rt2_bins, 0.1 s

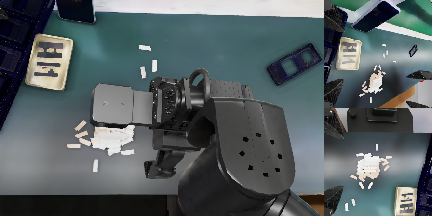R 254 -224 102, 1 27 -96, 100 -3 0, 92. L 394 11 99, -3 -76 -65, -100 4 0, 92. Camera 156 -209 850, 18 -5 -98, 1 -100 5

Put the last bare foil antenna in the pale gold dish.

0 128 124 130 128 128 128 0 126 131 131 128 128 128 0
